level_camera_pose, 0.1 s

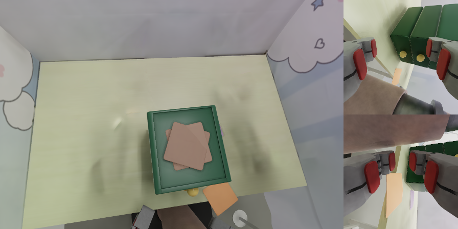R 207 595 -193, -80 29 52, -14 -94 30, 38. L -17 538 -149, 41 44 80, 20 -90 39, 106. Camera 629, 11 95 28, 99 -12 0
R552649202420529552486406530038 L496635213541544580520410539106

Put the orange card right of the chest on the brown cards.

R555654201427530562490406533038 L496635212541544580520410540106
